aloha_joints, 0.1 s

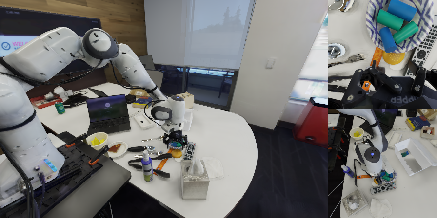R joints -9 60 -25 -100 44 148 95, 503 -353 55, 0 1 -100, 38 -93 -1, 86. Camera -55 -627 654, 75 47 -46, 52 -85 -2
[-0.159, 1.039, -0.441, -1.740, 0.769, 2.582, 1.650, 0.97]

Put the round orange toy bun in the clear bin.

[-0.178, 1.128, -0.433, -1.647, 0.774, 2.584, 1.692, 0.98]
